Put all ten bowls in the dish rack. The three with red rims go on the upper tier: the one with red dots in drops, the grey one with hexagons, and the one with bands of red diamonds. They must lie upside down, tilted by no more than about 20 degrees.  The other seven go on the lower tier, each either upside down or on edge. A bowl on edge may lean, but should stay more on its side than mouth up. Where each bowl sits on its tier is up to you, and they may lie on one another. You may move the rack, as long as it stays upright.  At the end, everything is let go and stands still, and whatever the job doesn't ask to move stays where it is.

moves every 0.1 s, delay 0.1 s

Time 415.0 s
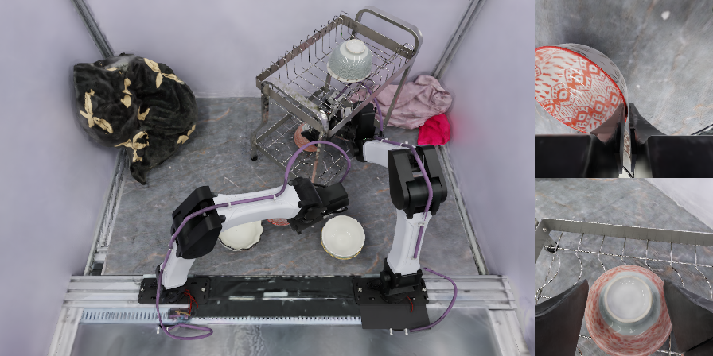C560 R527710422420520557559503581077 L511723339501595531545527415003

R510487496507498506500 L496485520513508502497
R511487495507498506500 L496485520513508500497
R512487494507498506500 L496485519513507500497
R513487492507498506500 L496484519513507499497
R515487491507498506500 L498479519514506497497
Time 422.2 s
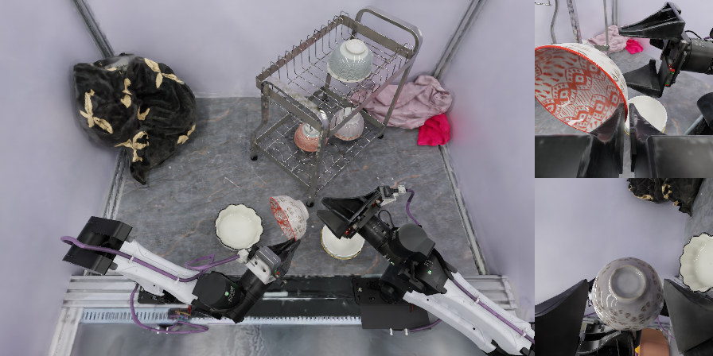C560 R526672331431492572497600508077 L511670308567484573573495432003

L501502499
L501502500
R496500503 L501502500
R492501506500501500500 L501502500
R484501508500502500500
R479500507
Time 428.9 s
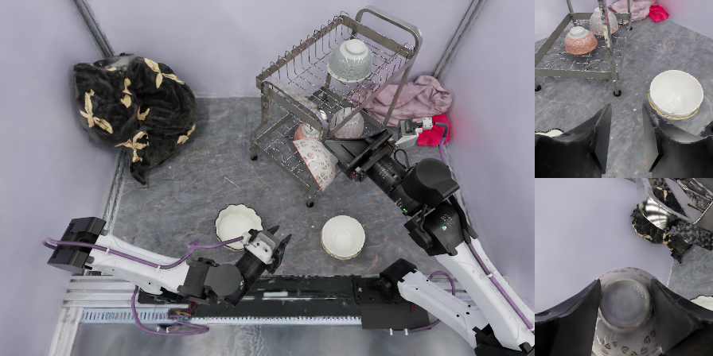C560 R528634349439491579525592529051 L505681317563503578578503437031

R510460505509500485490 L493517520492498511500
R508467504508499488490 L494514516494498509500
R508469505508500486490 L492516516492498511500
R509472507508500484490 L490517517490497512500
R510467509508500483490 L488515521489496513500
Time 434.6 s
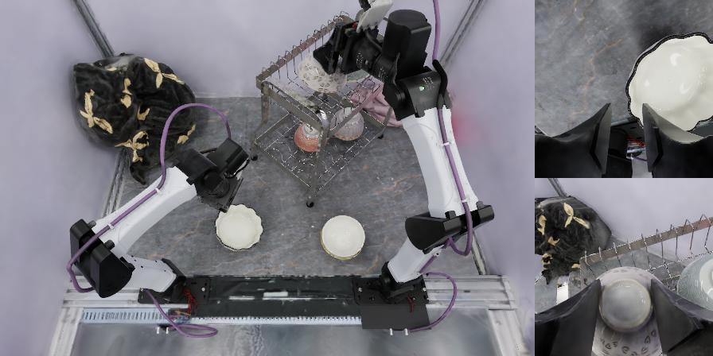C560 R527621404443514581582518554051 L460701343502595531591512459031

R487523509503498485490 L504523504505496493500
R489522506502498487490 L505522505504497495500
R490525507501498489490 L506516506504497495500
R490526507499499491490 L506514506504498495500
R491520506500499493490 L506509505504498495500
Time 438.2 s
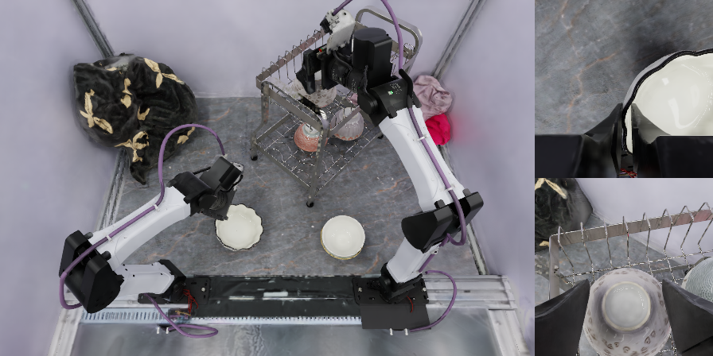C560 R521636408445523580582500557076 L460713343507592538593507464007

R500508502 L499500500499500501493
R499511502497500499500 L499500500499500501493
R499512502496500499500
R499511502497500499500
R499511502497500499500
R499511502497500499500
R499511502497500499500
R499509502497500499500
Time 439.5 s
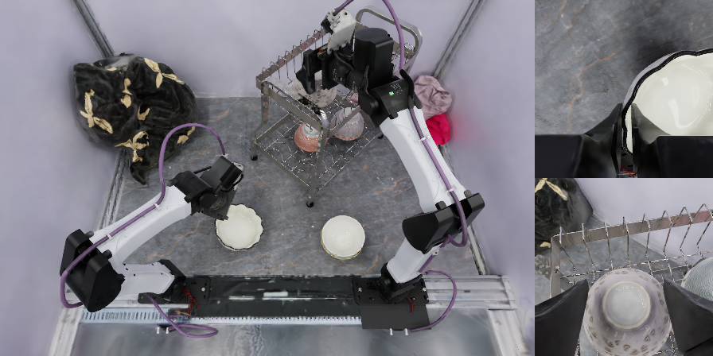C560 R521637408445524580582500557077 L460713343507593537593507464008

R500501500
R500498499
R501497500
R501497499
R501497499
R500497499
R500497499
R500497499
R500497499
R503492495 L501494500
R507487491 L502488500
R512484482 L504476501
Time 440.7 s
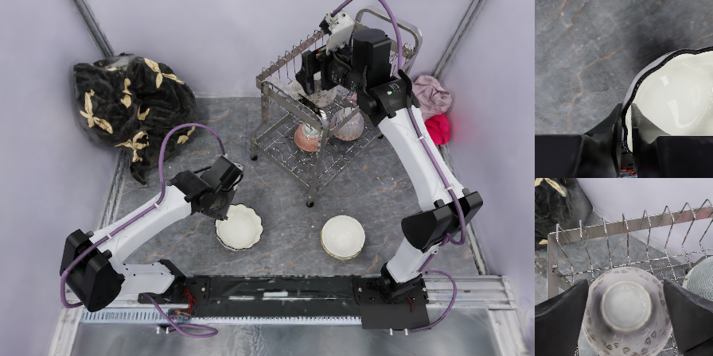C560 R521638408445526580582501557077 L459712342506593535593508464007

R516479474 L507467503
R522473465503499501500 L513456507504500498494
R525471458504498501500 L519450511505500496494
R521479464503497501500 L518458510505499496494
R519488464502495499500 L523471513504498497494
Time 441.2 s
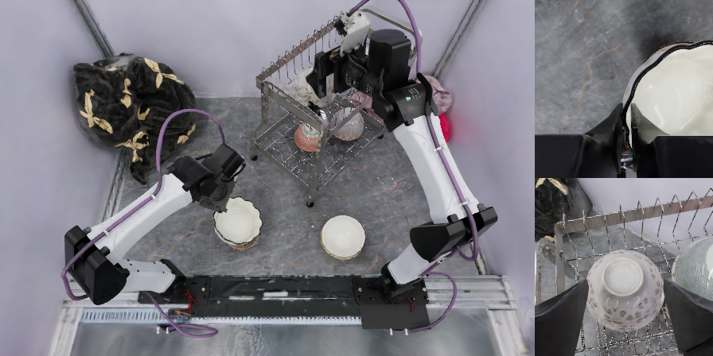C560 R529631398445523581583501556077 L461699345503594535593510464007

R519495465500492498500 L525482516503497498494
R521501461499490497500 L531486521503497499494
R518501455501488496464 L533487523504496498494
R511501448502485496464 L531486522506496496494
R506502444503483496474 L528487520506496496494
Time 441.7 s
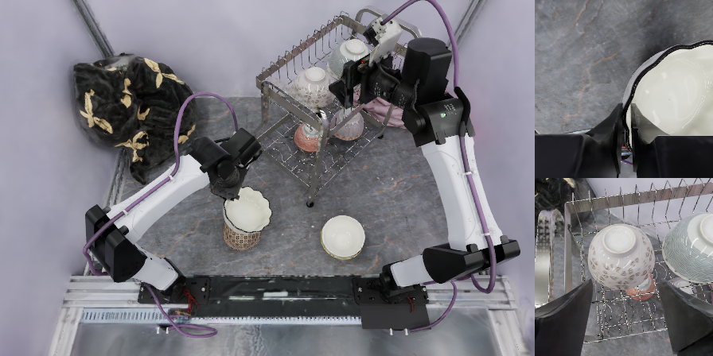C560 R538629388442523578580500560055 L468697350498595533593513466007

R500502459502486496500 L521488514506497496494
R496509462501485496500 L518489512506498496494
R492516463500484495500 L517490510506498496494
R490524457499483494500 L518489511506498495494
R492517465500486495500 L517489511506499495494
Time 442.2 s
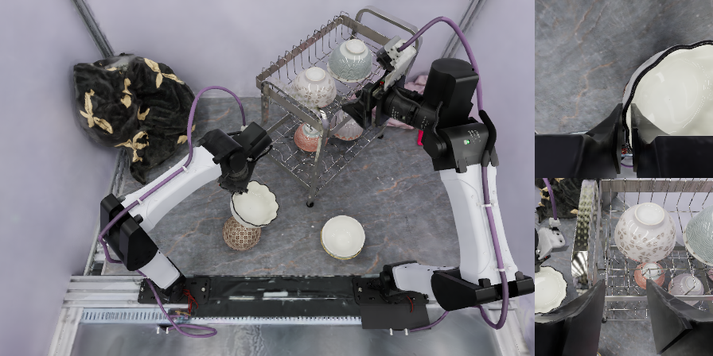C560 R539631371430524567568497573042 L472696354495594533594516469007

R490515463502485495500 L515490509506499495494
R487517463502484494500 L512490506506500495494
R484527460500482493500 L512489505506500494494
R478530458500480492500 L512489505506500494494
R475531459500478492500 L512489505506500494494
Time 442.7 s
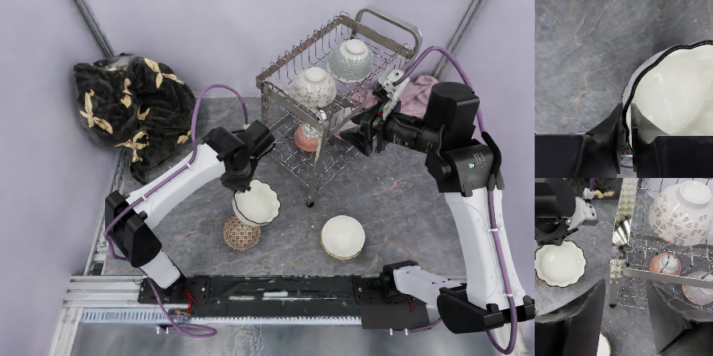C560 R536636359423526557558492581042 L473696354495594533594516469007

R475530463500479493500 L511490506506500494494
R473532468500479492500 L509491506505499495494
R471534470500480492500 L507492506505499496494
R472532472501481492500 L504493504504499497494
R471532476501482492500 L502496502502500498494
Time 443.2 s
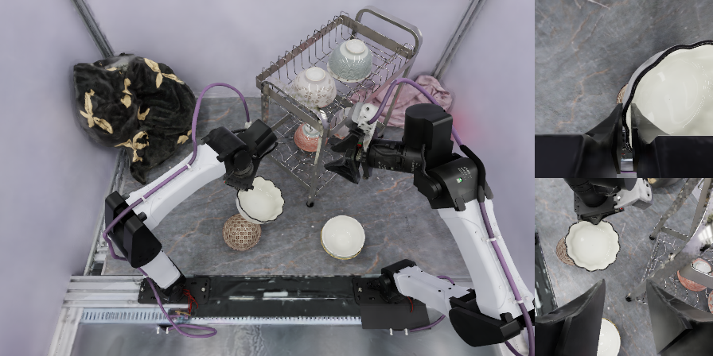C560 R525648345412534534532489594042 L476695356498593537594514470007

R471529481503483492500 L500497500
R469529483503484492500 L499498500
R467531487504485492500
R465532489504486492500
R464532490505486492500
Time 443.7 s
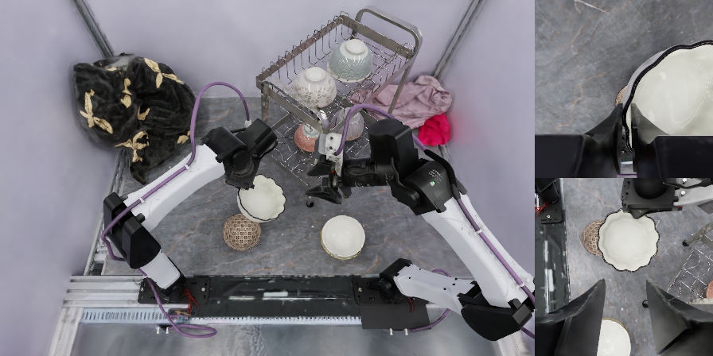C560 R515658336411542516512488599042 L476694356499593538595513470007

R474521495505490495500
R473521495505491495500
R473521494506491495500
R468524489506489495500
R475522492504491496500
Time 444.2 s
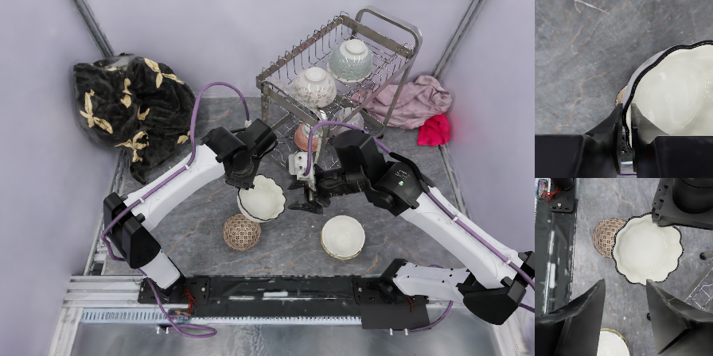C560 R504667332412548504497485599042 L476694356499593538595513470007

R479519495504493496500
R482514497505494497500
R481513495505494498500
R482513494504494498500
R485511496503495498500
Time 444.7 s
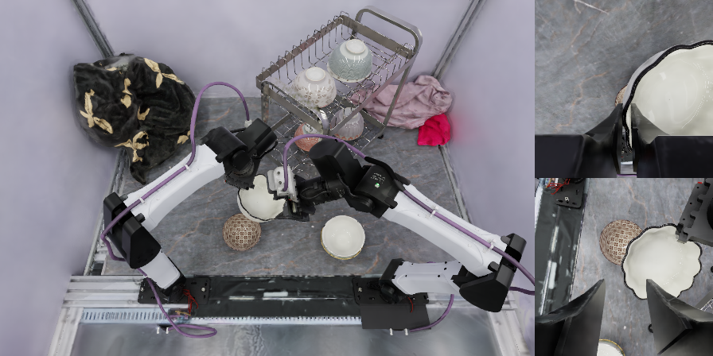C560 R497673328415552498487484598042 L476694356499593538595513470007

R489509497503496498500
R490508498503497499500
R490507497503497499500
R489508495503496499500
R489511495502496498500
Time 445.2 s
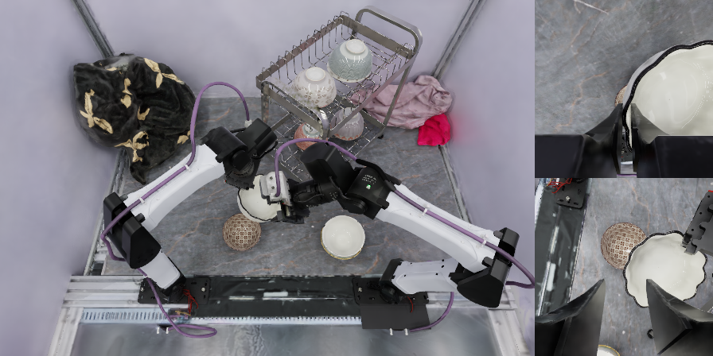C560 R494675328415553496485483597042 L476694356499593538595513470007

R491511496502496498500
R493509497502497498500
R495507498502498499500
R495505498502498499500
R496505498502498499500
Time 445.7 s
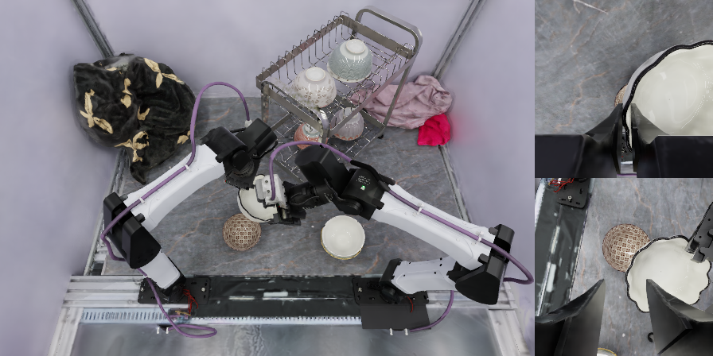C560 R493676327416554495483483597042 L476694356500593538594513470007

R496505498502498499500
R496505498
R498504500
R499502500
hold
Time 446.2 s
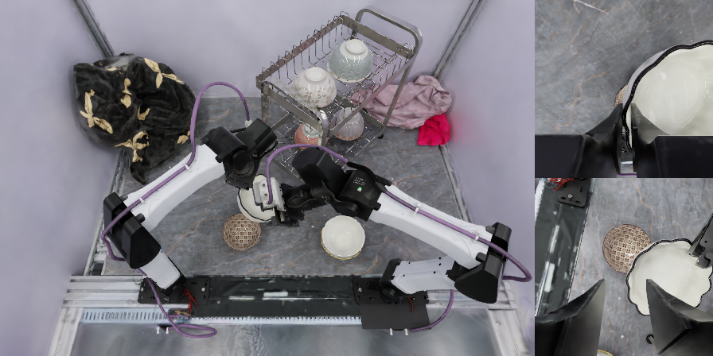C560 R492678326416555494481481596042 L476694356500593538594513470007

hold
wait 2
R501504501500499503500
R501508502501498505500
R502515504502497509500
R502513506503496514500
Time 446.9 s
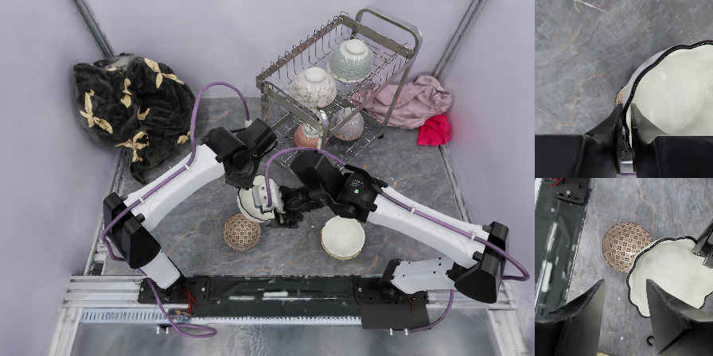C560 R492682326417555494480481596042 L476694356499593538594513470007

R502514508504495520500
R500512509505494523500
R496503507505494520500
R490495507507494519500
R485489508509494519500
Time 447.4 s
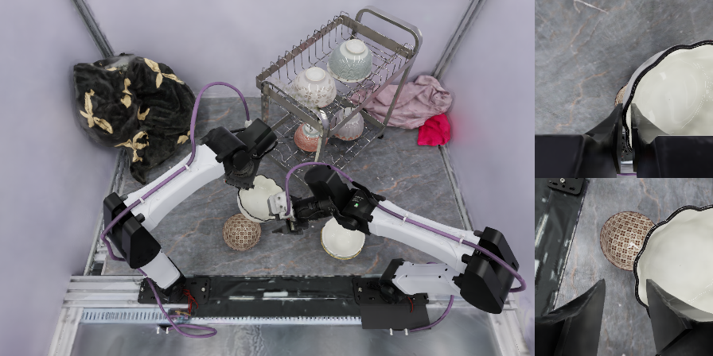C560 R495696329411544493481479596042 L476694356499593538594513470007

R488490506507495515500
R491497506504497510500
R491498506502498506500
R492502505501498504500
R495506504
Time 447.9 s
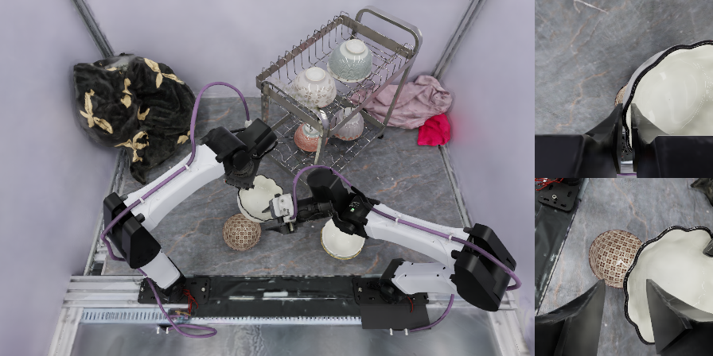C560 R490696331406533492481470593042 L476694356499593538594513470007

R498504503
R498503502
R497502502
R496505502
R497507502498499500500
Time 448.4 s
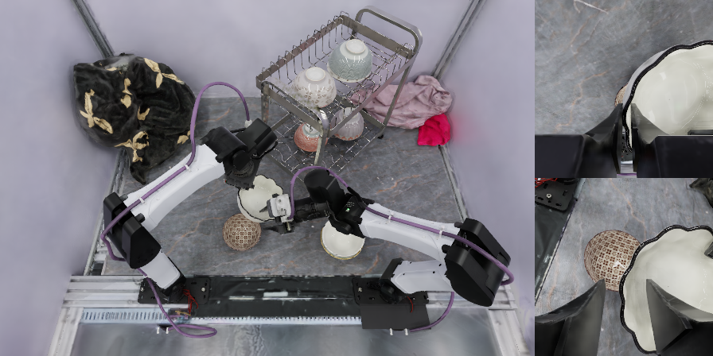C560 R489699332406533492481469593042 L476694356499593538594513470007

R498505501
hold
R500498499
R500498499
R500498499
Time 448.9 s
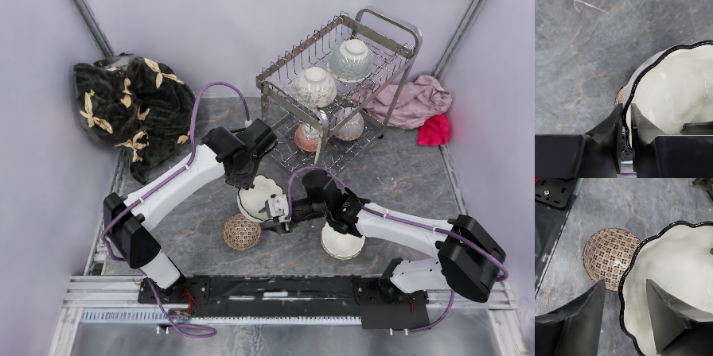C560 R488701332406533492481470593042 L476694356499593538594513470007

R500498499
hold
hold
hold
hold
hold
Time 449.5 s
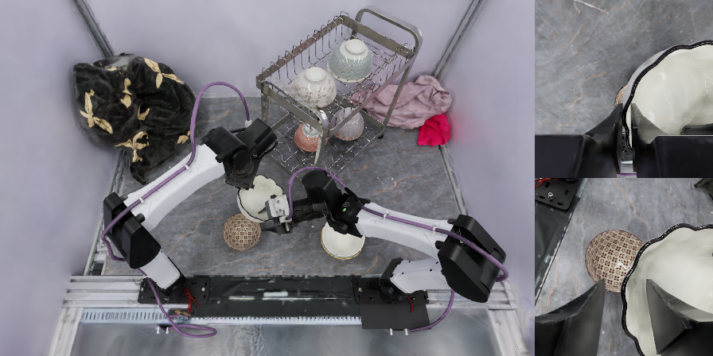C560 R488700331406533490480470593042 L476694356499593538594513470007

hold
R500499501500501500460
R500499501500501500460
R500499501500501500472
R500500501500501500493
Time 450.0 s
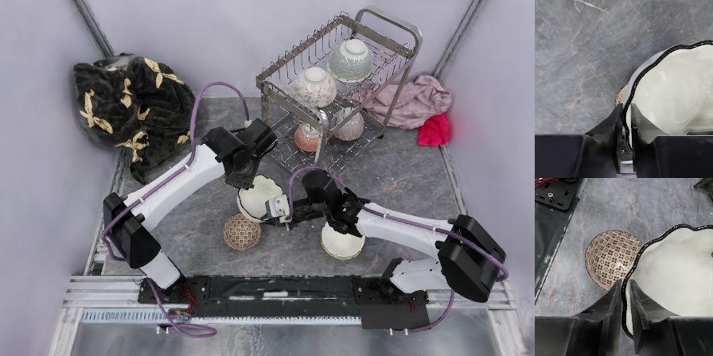C560 R488700331406532490480470593007 L476694356499593537595513470007

R500500501500501500493
R500500501500501500493
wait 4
L500500500500500500526
L500500500501500500526
L500500500500500500523
R498493502504499502494 L499502499
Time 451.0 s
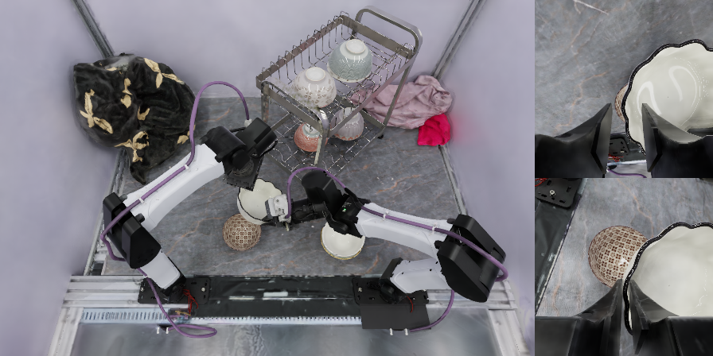C560 R489703331407535490481475595006 L476693356500593538595513470030

R496488503506498505494 L499502499
R495487503506498505494 L499502499
R495487503506498505494 L499502499
R495488502506498504495 L499502499
R496489502505498504495 L499502499
R497490501503498503494 L498495496
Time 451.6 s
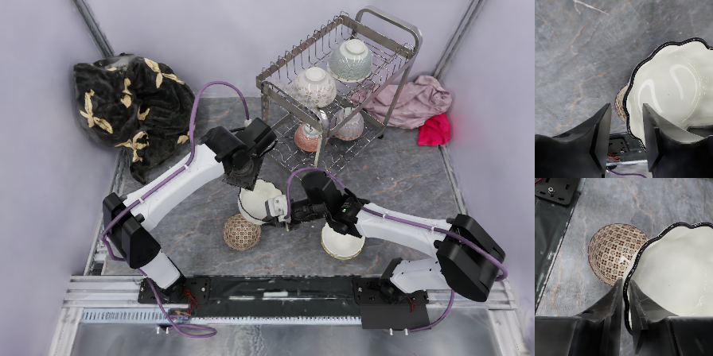C560 R489703331407535491481473594006 L476693356500592538595512470031

R498492501502499503495 L498487493
R499499502 L495476486499500499500
R499506505 L492466479498500497500
R507508501497502503494 L482484476493501493500
R514513497493505502494 L472505475488502489500
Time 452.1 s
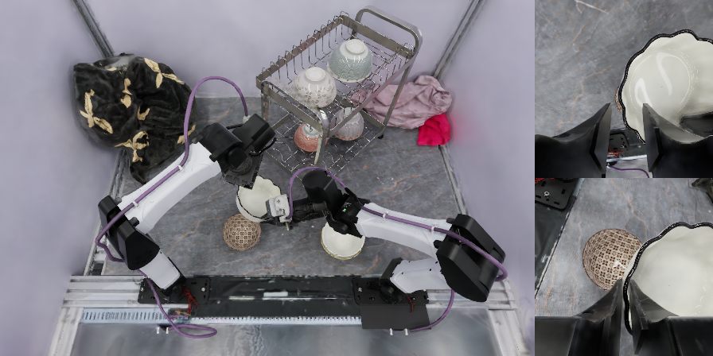C560 R488700333405531492481469593006 L476687354503592539595510469031

R517516492490506501495 L472520478486502490500
R521505485486508502495 L474533485486503490500
R521490484486510505495 L486538490488506487500
R523481482486512507495 L488543492489507486500
R526477481484515508495 L487541493491506485500
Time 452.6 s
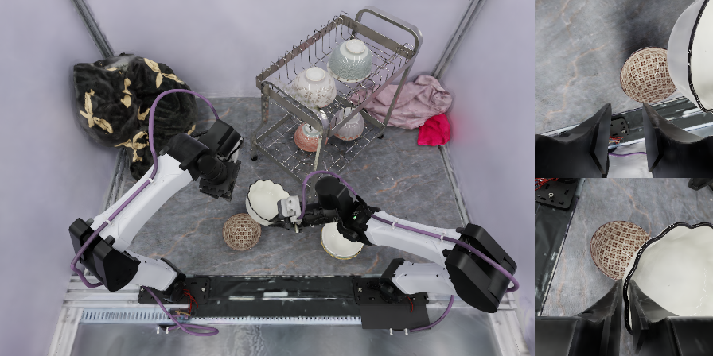C560 R494701330404527496489476596006 L464694346513596525596494471031

R528480480480517507495 L491537495494507484500
R523492484481515504495 L497527497496507486500
R524497483477515503495 L500522497497507488500
R527502483474516502495 L502518498498506490500
R522512488476513499495 L502514498498505492500
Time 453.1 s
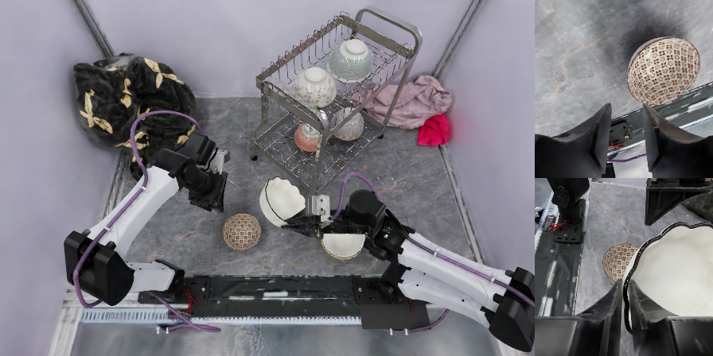C560 R504685323401510509507487599006 L458707344528595517593478470031

R525509490477515501495 L502509498498504495500
R526508495476516503495 L504504499499503496500
R531509500474519504495 L504504499499502497500
R535509504473521505495 L503504498499502497500
R534506514474523507495 L502505498498502498500
